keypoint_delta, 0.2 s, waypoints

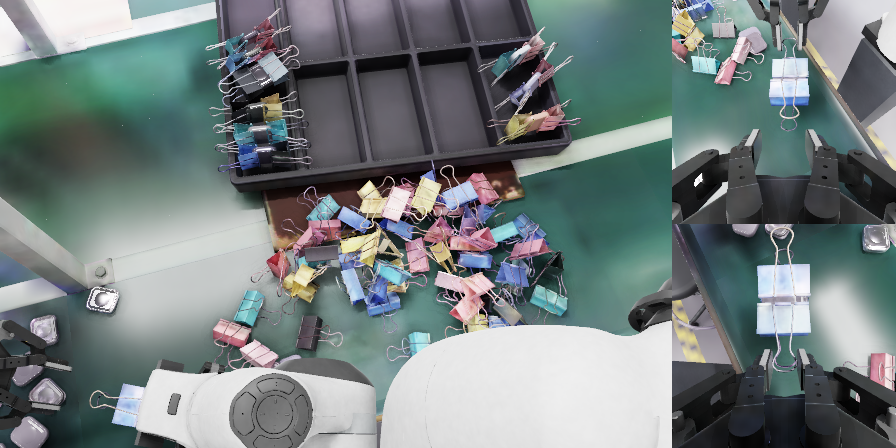R -196 830 57, -44 90 6, 17 2 99, 23. L -368 789 92, 61 79 -7, -16 4 -99, 40. Camera 936, 0 93 37, 100 0 0

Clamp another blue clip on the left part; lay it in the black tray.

R515470507512504523506504478 L511487496502497501493506493
